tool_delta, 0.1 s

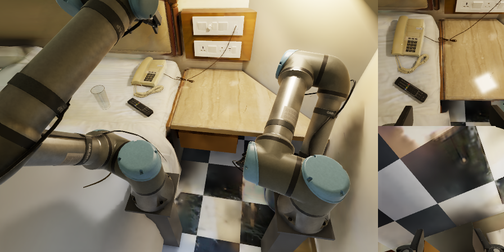R 193 1016 669, -41 86 31, -63 -2 -78, 60. L -179 337 750, 9 88 47, 98 0 -18, 87. Camera 851, -6 74 67, 100 8 0

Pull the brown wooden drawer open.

R483468526512487497501
